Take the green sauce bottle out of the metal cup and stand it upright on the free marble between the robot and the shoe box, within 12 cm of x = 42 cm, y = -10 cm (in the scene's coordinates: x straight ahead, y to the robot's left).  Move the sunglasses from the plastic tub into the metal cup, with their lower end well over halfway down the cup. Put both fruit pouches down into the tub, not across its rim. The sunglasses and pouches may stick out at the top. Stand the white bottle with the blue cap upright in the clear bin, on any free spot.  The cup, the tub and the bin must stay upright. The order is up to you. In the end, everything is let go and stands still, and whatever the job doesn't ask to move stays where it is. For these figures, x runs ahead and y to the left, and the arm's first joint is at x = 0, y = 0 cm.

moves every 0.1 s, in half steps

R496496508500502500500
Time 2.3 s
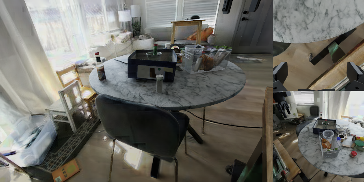C529 R581504372498600504599501515085

R484490531500510500500
R464480564498520500500
R444476601498530500500
R426476632498540500500
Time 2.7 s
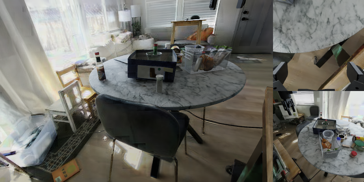C529 R574501385499600503600501501085

R411488657498546500500
R400504677496552500500
R391526690496554500500
R387548696498558500500
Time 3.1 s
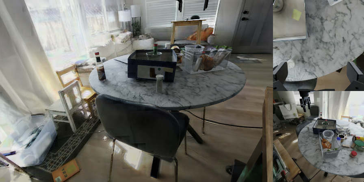C529 R556502418499600502595501469085

R385572692498556500500
R390592678498554500500
R401606661496550500500
R412610635496546500500
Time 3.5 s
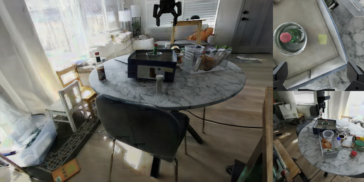C529 R536518450500600501580501440085

R430604610498538500500
R447584579498528500500
R467556546498518500500
R485528519498508500500
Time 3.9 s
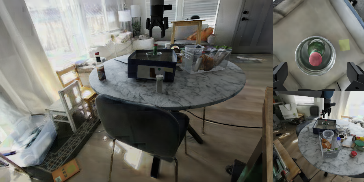C529 R528531463500600500568500427085

R496512502
R500504498
R500504498
R500504498
R500504498
R500504498
R500504498
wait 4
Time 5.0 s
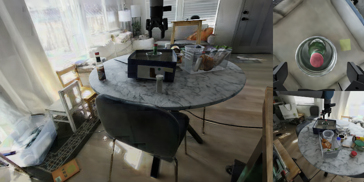C529 R527532464500600500568500427085

R498512498500500500467
R498520498500500500467
R498526498500500500468
R498522500500500500483
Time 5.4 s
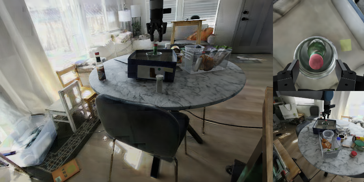C529 R527535463500600500568500427052

R498522500
R498518502
R498516500
R498512500
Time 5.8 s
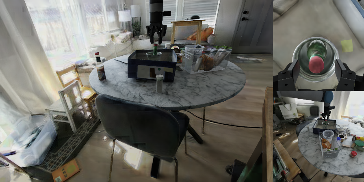C529 R527538463500600500568500427052

R498514500
R498512502
R498512502
R498510500
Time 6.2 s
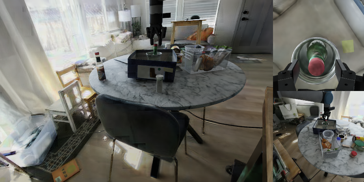C529 R527540463500600500568500427052

R498510500
R498508500
R498508502
R498508502
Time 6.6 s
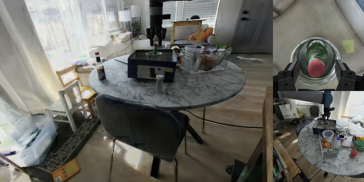C529 R527542463500600500568500427052

R498506502
R498506500
R498506500
R498506500
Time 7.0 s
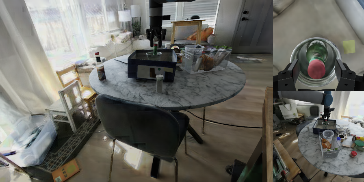C529 R526543463500600500568500427052

R498506502
R500506502
R500506502
R500504500
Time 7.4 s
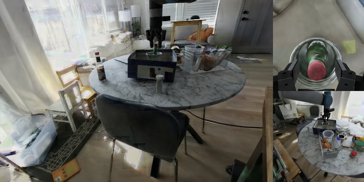C529 R526544463500600500568500427052

R498504500
R498506502
R498504502
hold
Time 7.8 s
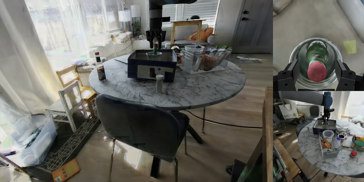C529 R526545463500600499568500427052

hold
hold
hold
R500498502500500500460
R500498500500500500460
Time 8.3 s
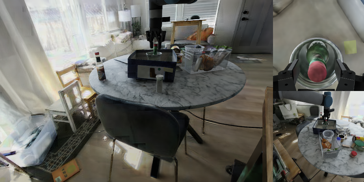C529 R526545463500600500568500427044

R500498500500500500460
R500500500500500500464
R500498500500500500478
R500498500500500500478
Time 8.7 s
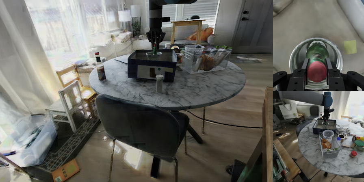C529 R526545463500600500568500427022

R500498500500500500478
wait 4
R500474502
R500450502
R500410500
R500386500
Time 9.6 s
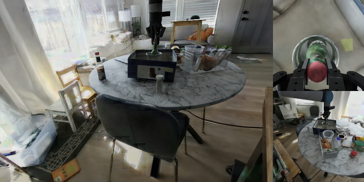C529 R526535463500600499568499427022

R500368500
R500366502
R508370492
R517374485
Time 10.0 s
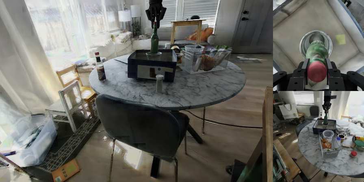C529 R527513462500600499568499427022

R528404472
R532430466
R523466475
R513482489
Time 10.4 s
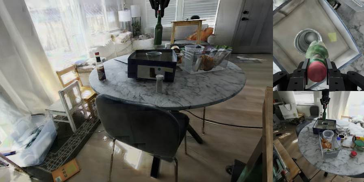C529 R531502457500600499568499427022

R502496500
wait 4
R506498496
R521496487
R542496470
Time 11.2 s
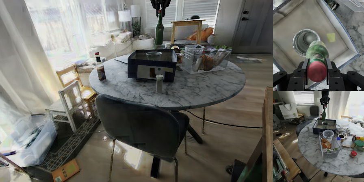C529 R532501457500600499568499427022

R563496454
R580498436
R591504421
R600512406
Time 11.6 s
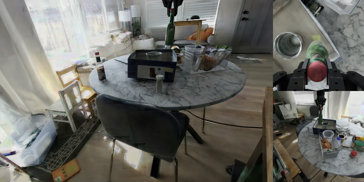C529 R548502444500600499568499427022

R602524396
R603534388
R599544385
R591550387
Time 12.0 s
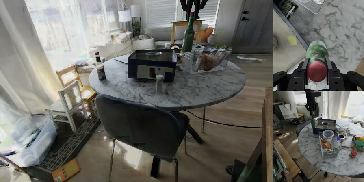C529 R566508423500600499568499427022

R578552396
R563550411
R548540431
R530526458
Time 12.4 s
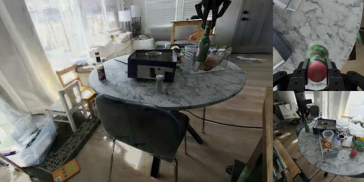C529 R577516408500600499568500427022

R513512483
R502504498
hold
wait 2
R500512500
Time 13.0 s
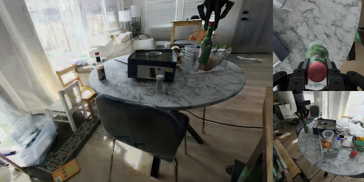C529 R578517407500600500568500427022

R500524500
R500534500
R500530500
R500530500
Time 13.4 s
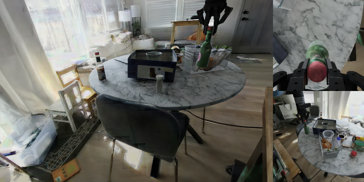C529 R578521407500600500568500427022

R500532500
R500536500
R500536500
R500536500
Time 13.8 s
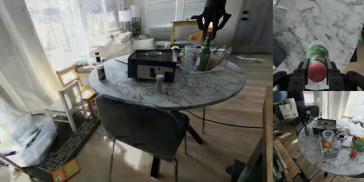C529 R578528407500600500568500427022

R500536500
R500530500
R500530500
R500530500
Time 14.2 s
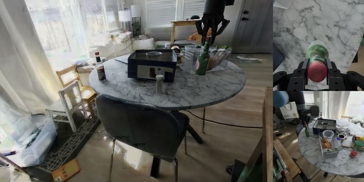C529 R578533407500600500568500427022

R500532500
R500530500
R500528500
R500526498
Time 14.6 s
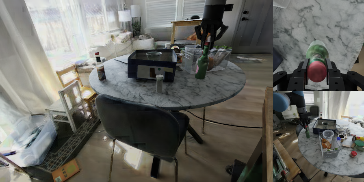C529 R578538407500600500568500427022

R500522498
R500520498
R500518500
R500518500
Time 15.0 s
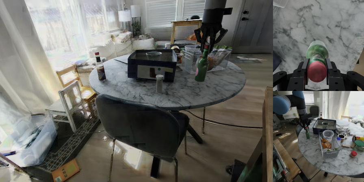C529 R578540407500600500568500427022

R500512500
R500510500
R500510500
R500514500
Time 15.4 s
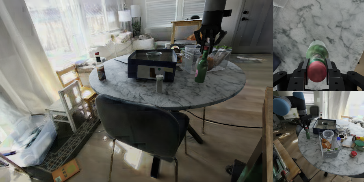C529 R578542407500600500568500427022

R500514500
R500512500
R500510498
R500510498
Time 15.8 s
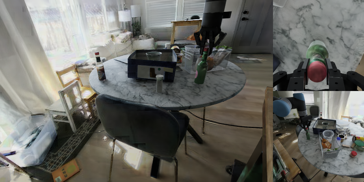C529 R578544407500600500568500427022

R500510498
R500508500
R500508500
R500508500
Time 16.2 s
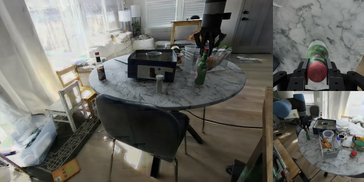C529 R578545407500600500568500427022

R500510500
R500508500
R500508500
R500508498
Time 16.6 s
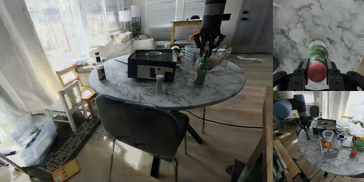C529 R578546407500600500568500427022

R502510498
R500510498
R500506500
R500504500
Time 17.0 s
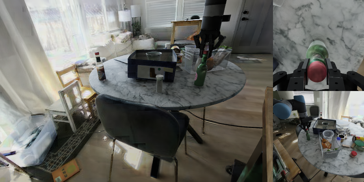C529 R578547407500600500568500427022

hold
hold
R500502500500500500536
R500502500500500500536
R500500500500500500536
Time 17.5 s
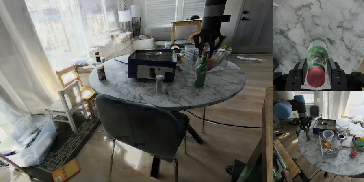C529 R578547407500600500568500427037

R500500500500500500527
R500482500500500500514
R500464500
R502436506
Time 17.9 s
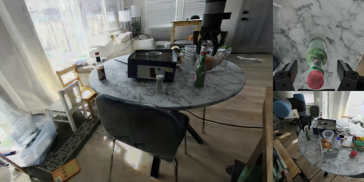C529 R578543407500600500568500427058

R503422512
R507428524
R510448533
R507474524
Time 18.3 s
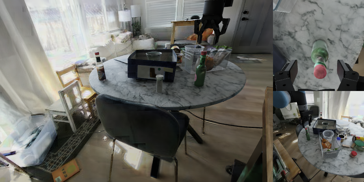C529 R579533411500600500568500427058

R503488510
hold
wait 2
R503496518
R508492569
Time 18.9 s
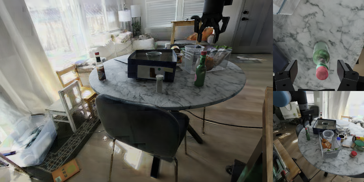C529 R580532414500600500568500427058

R518490639
R535496698
R555508732
R575522737
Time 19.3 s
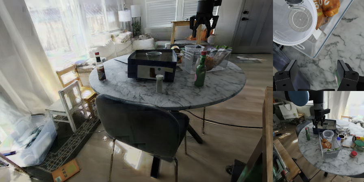C529 R587531449500600500568500427058

R584534719
R580538675
R558530613
R527516550
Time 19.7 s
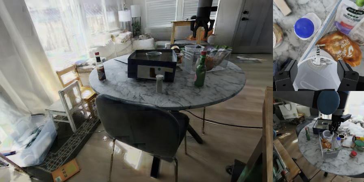C529 R599537477500600500568500427058

R507506512
hold
hold
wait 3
R500508500500500500463
